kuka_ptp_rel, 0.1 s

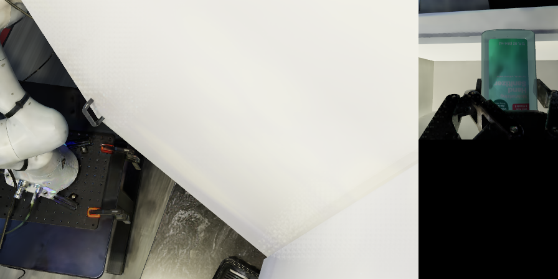R joints -65 -52 61 -113 30 151 13, 623 150 626, 88 -29 -39, 30 95 -1, 74. Camera 519 -290 1517, -4 28 -96, 99 13 0

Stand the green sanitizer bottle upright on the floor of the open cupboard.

PTP_REL {A1 -0.01, A2 0.05, A3 -0.07, A4 0.05, A5 0.09, A6 -0.10, A7 -0.10}
GRIP(34.9)
